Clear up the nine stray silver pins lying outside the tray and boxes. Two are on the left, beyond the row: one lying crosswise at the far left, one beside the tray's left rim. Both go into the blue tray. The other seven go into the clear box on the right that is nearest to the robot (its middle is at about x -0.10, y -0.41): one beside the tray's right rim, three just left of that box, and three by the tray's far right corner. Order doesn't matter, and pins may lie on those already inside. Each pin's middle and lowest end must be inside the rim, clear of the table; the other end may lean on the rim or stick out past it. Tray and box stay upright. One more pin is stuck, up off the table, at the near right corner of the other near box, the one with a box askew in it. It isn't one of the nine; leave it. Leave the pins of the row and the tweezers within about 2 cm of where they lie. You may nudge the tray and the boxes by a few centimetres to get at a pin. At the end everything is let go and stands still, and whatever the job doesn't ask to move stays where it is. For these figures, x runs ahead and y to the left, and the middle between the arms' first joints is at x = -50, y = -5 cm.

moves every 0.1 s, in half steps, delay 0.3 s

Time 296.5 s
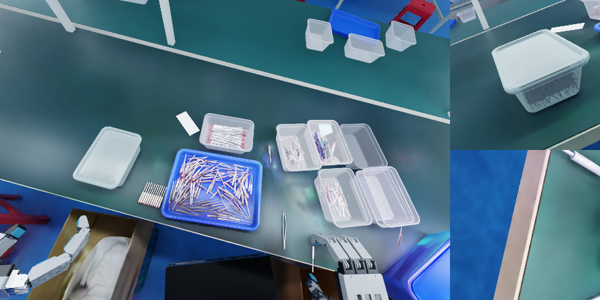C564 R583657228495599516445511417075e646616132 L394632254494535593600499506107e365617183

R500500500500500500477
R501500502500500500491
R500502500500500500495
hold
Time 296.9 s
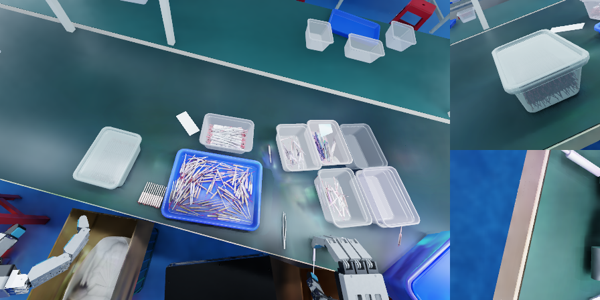C564 R583656228495599516445510417051e646616132 L394632254494535593600499506107e365617183

hold
R501496502
R501492502
R500484500
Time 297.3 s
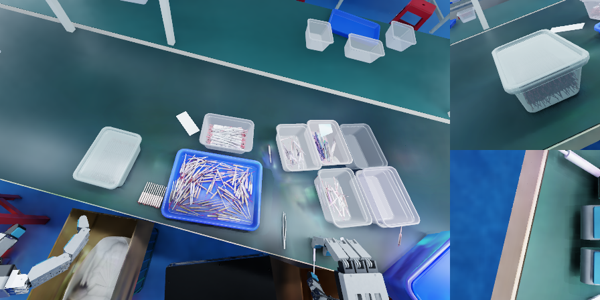C564 R583656228495599516445510417048e646616132 L394632254494535593600499506107e365617183

R500476500
R469454483
R441434467
R459458478
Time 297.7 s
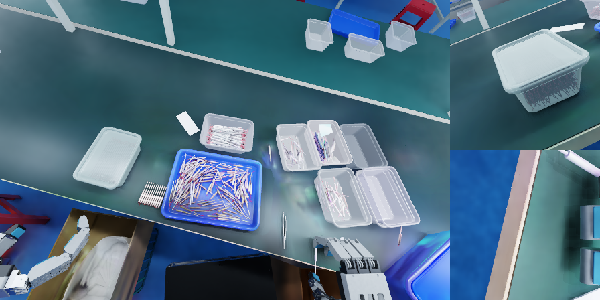C564 R582652228496599516445511417048e644615130 L394632254494535593600499506107e365617183

R490490494
hold
hold
R498498504e498502501
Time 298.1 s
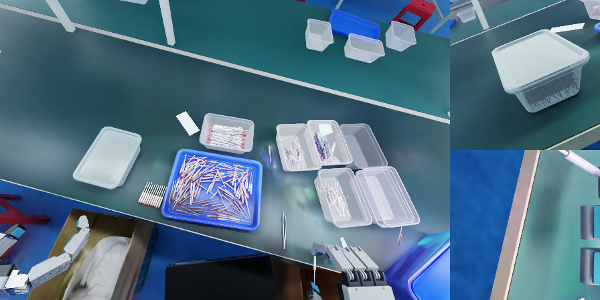C564 R576645224495599516445510417048e640614128 L394632254494535593600499506107e365617183

R494492513504498500500e497504506
R489486528506494499500e497508511
R487480540510490497500e493514516
R484470551513488495500e492516521
R482464560514486492500e488520526
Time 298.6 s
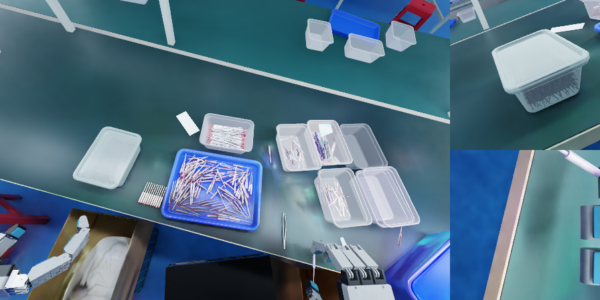C564 R574644227496598518447513416048e639615129 L394632254494535593600499506107e365617183

R480460565515486491500e486522531
R482456568517484490500e484524535
R483452570516484488500e484524540
R488452570516484484500e482526543
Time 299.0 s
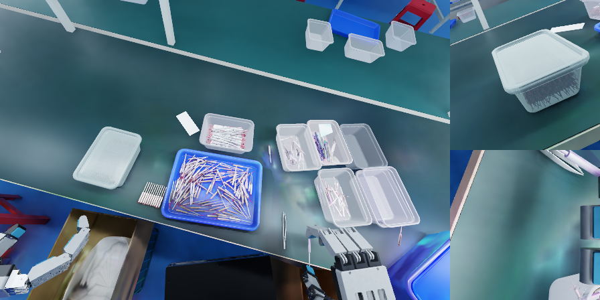C564 R570637239499596527458524413048e637619134 L394632254494535593600499506107e365617183

R490450569517484481500e480524544
R498452567516486479500e479524547
R503456563513488478500e480522549
R511458561512490477500e480520549
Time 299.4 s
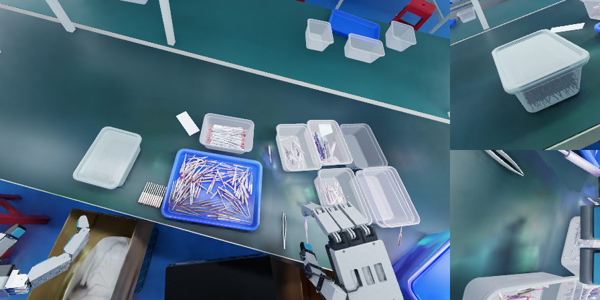C564 R566626255507591540476541412048e633625144 L394632254494535593600499506107e365617183

R515462556510492478500e479516547
R521468551507494477500e479514547
R522472545506494478500e480512544
R526476540504496479500e485510546
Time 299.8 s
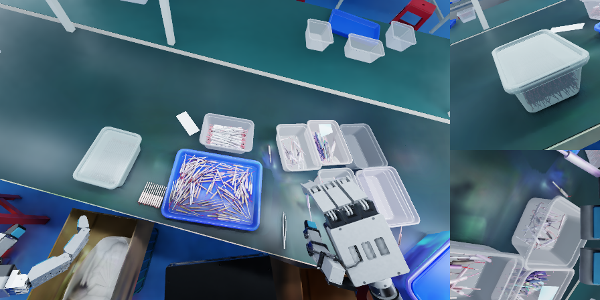C564 R568618268520586548491550414048e629629154 L394632254494535593600499506107e365617183

R534480538504500479500e484508544
R530484531501500483500e483506538
R527490526498500485500e484504535
R527492521497500488500e486502531
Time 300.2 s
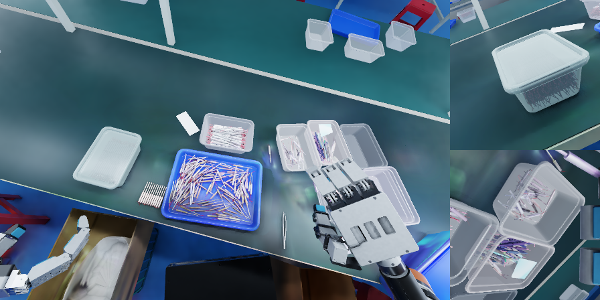C564 R574614276532580550501553415048e624631163 L394632254494535593600499506107e365617183

R523492515498500489500e490502522
R515494510499500494500e493500516
R509496507e496500509
R504498502e499500503
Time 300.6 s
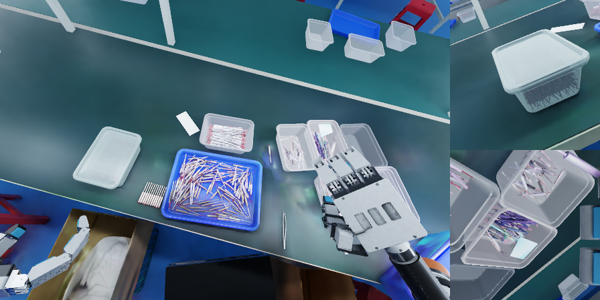C564 R579613279539578549506551414048e622631168 L394632254494535593600499506107e365617183

hold
hold
hold
hold
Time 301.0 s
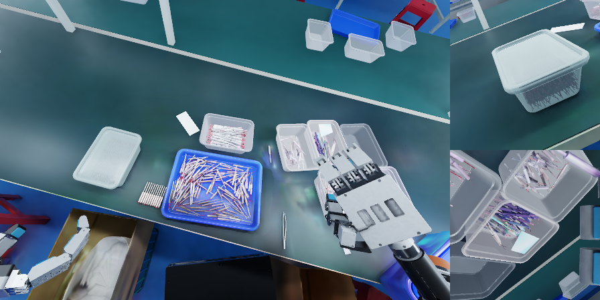C564 R579612280539578549506551414048e621632170 L394632254494535593600499506107e365617183

R519520505494504497500e496500500
R566568510477514493500e489500497
R610618502459522489500e483500494
R629644482448526491500e480500493
R614634465450524497500e480500493
R573590466465516500500e486500496
R528534484487506501500e494500497
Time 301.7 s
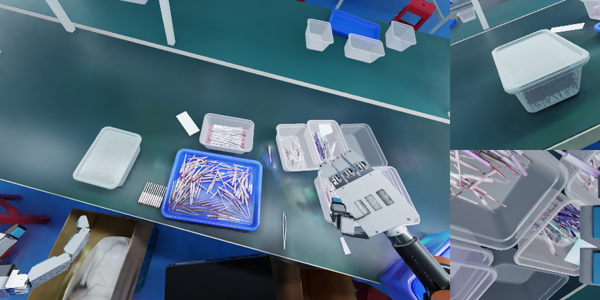C564 R603638278550585515494520402048e618632169 L394632254494535593600499506107e365617183

R505506497
hold
hold
hold
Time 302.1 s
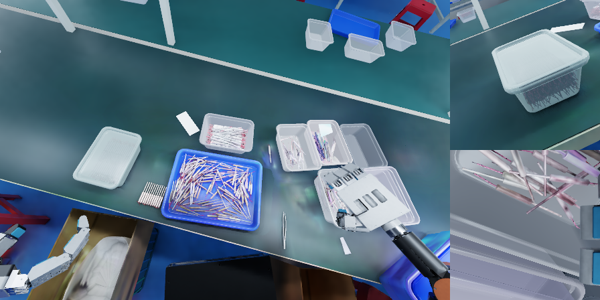C564 R609646275550587503489510401048e617632168 L394632254494535593600499506107e365617183

R500500500500500500521
R500500500500500500521
R500500500500500500508e523504500
Re523504500
hold
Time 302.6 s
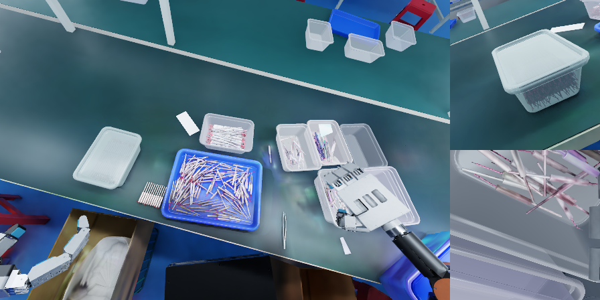C564 R609646275550587503489510401061e617632168 L394632254494535593600499506107e365617183

hold
hold
hold
hold
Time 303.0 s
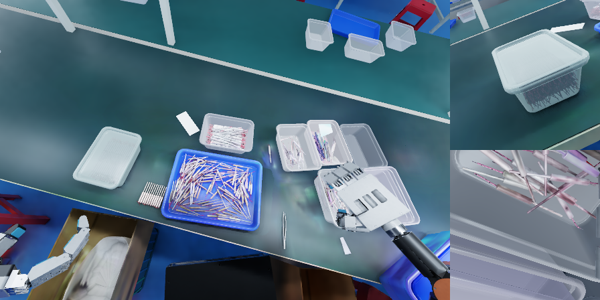C564 R609646275550586503489510401062e619632168 L394632254494535593600499506107e365617183

hold
hold
hold
R485480509507496500500e503500501
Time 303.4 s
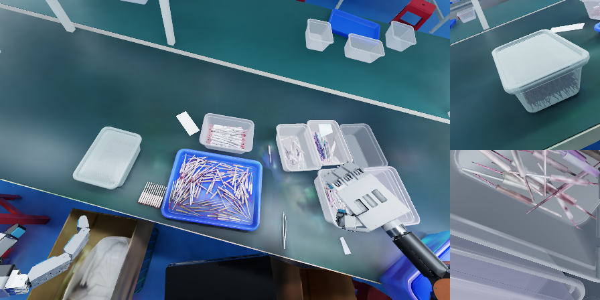C564 R609646275550587503489510401062e619632168 L394632254494535593600499506107e365617183

R440430528528486500500e505500504
R394378537548478502500e508498505
R372356523553474508500e509498504
R380366501546476510500e508498505
R420414491528486509500e505498504
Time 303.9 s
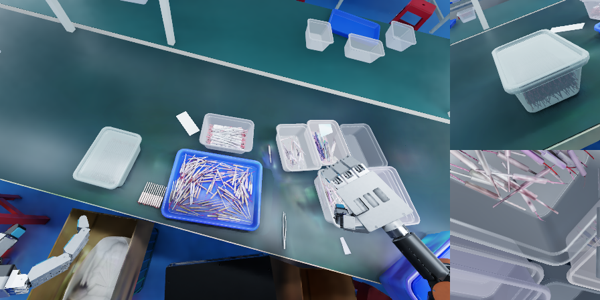C564 R597631280548584525498530405062e620632169 L394632254494535593600499506107e365617183

R468468493511494503500e503500501
R494496497
hold
hold
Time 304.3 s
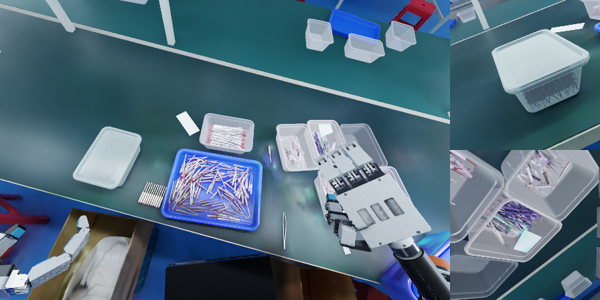C564 R580612280539578549507551414063e621631170 L394632254494535593600499506107e365617183

hold
R496506505497498499500e495500508
R479524512491494496500e492500526
R461544521482486492500e490500550
R450560525475480489500e487496573
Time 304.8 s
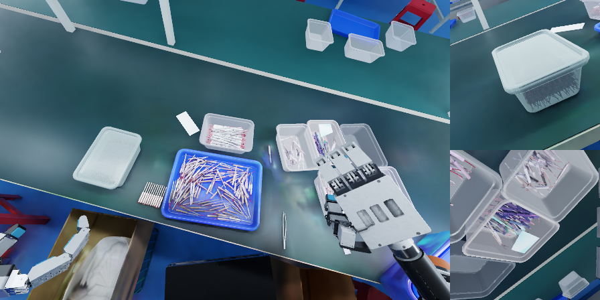C564 R579613280539578549508550414063e621631172 L394632254494535593600499506107e365617183

R446566527468476489500e485490588
R448564522463474485500e483482601
R454556513462474483500e483472605
R464544505459476482500e481464602
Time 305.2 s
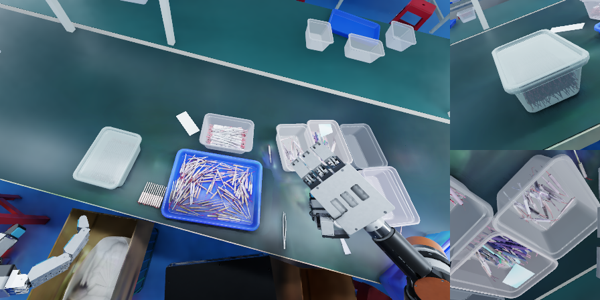C564 R569626285539584538524531408063e618630185 L394632254494535593600499506107e365617183

R475530496461478481500e481458597
R482514490465478484500e484456584
R492504486470482485500e487458568
R497496488479488489500e490466550
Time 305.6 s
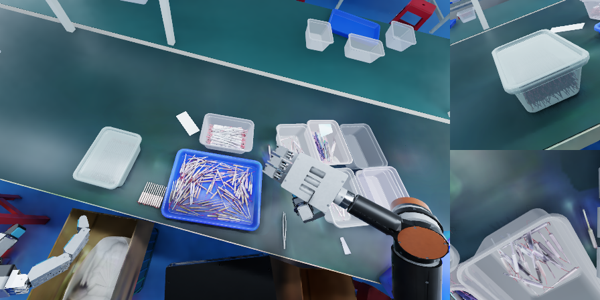C564 R561637285546587519543497410063e615624205 L394632254494535593600499506107e365617183

R500496493487494494500e496480528
Re497492511
hold
hold
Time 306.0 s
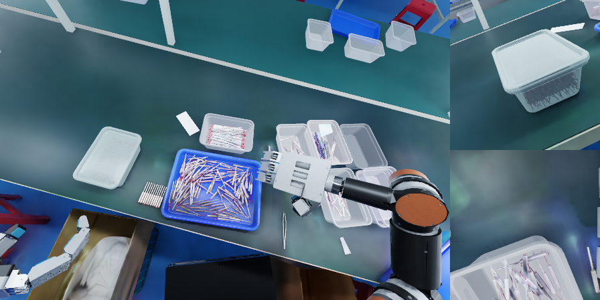C564 R560638282551585509550478416063e613617216 L394632254494535593600499506107e365617183

hold
hold
R513484499494498501523
R528466500490496503524
R542476512487494505531
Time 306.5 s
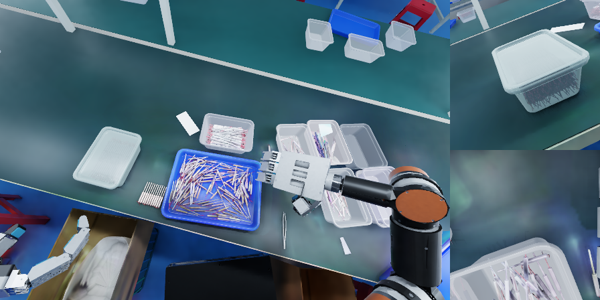C564 R561637282551585508551477417068e614615219 L394632254494535593600499506107e365617183

R551492519481492507521e565470550
R553502522478492506527e569466550
R556512527479492503519
R547518528478492506523
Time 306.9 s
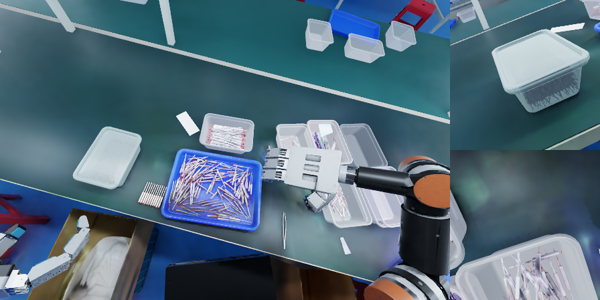C564 R567633283547588501556471422103e619611225 L394632254494535593600499506107e365617183

R541522527478492506516
R518532522481494507508
R498540520484496505500
R495524508492498502500
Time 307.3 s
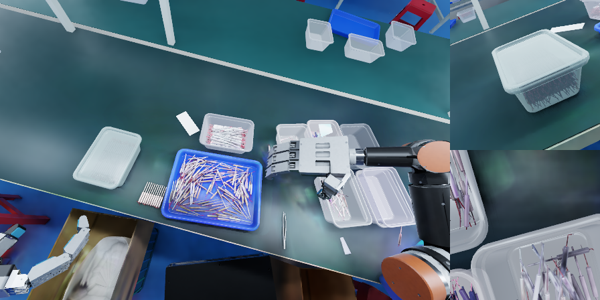C564 R578638289545589490562461432135e627604234 L394632254494535593600499506107e365617183

hold
hold
hold
hold
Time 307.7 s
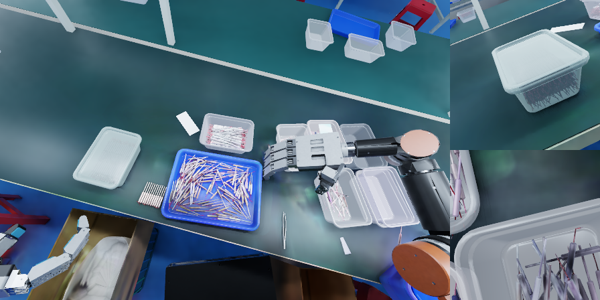C564 R578643291543589485564458436136e629599238 L394632254494535593600499506107e365617183

R500502500
R500504500
R500506500
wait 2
R500504500
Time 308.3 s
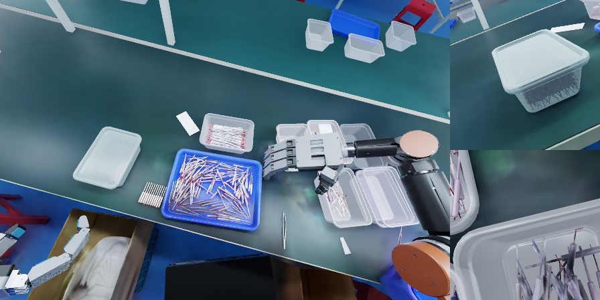C564 R578643291543589485564458436136e629600237 L394632254494535593600499506107e365617183

R500506500
R500504500
R500504500
R500504500
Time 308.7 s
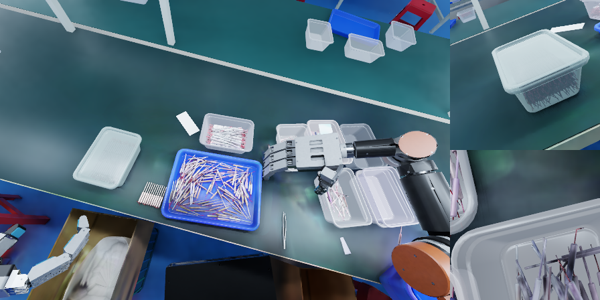C564 R578644291543589485564458436136e629600237 L394632254494535593600499506107e365617183

R500504500e510496501
R500500500
R500500500
R498498501
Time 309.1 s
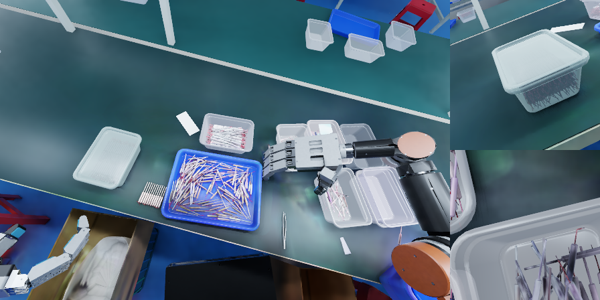C564 R577644291542589485564459436136e629600237 L394632254494535593600499506107e365617183

hold
R500498500
R502496499
R504494500499502494500
